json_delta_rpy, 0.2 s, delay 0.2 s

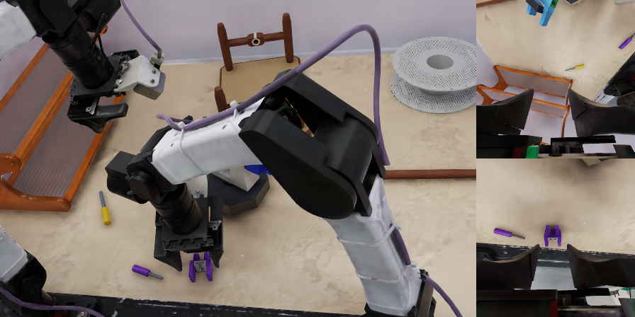R 104 31 47, 16 1 -99, 14 -99 1, 60. L 301 204 224, 22 -7 -97, -98 -3 -22, 77. Camera -250 -196 701, 65 21 -73, 14 -98 -16

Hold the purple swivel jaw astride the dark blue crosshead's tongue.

{"right": {"position": {"x": 0.0, "y": -0.2, "z": -3.5}}}
